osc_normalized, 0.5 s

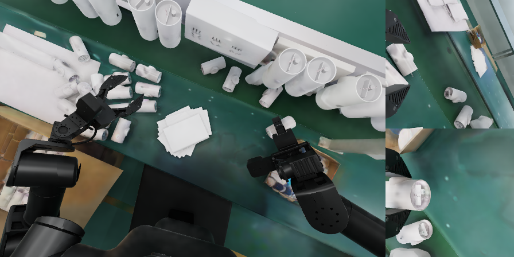R 387 -262 75, 46 -17 -87, 71 66 24, 48. L 394 260 150, 77 -32 -56, -55 -78 -30, 67. Camera 264 29 764, 7 2 -100, 23 -97 0

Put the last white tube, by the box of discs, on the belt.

[0.083, -0.040, -0.013, 0.063, -0.067, -0.095, 0.89, -0.089, -0.084, -0.114, 0.114, 0.050, -0.078, -0.23]
